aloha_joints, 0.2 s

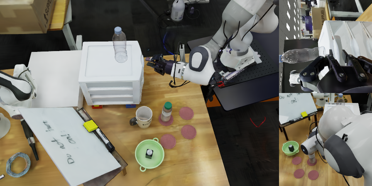R joints 55 12 -34 -134 -93 118 51, 597 14 300, 64 -73 -24, -16 18 -97, 29. Camera 888 728 1255, -16 -49 -86, -95 32 0
[0.963, 0.206, -0.594, -2.332, -1.615, 2.066, 0.895, 0.35]

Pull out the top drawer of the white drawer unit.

[0.963, 0.218, -0.596, -2.335, -1.635, 2.089, 0.917, 0.34]
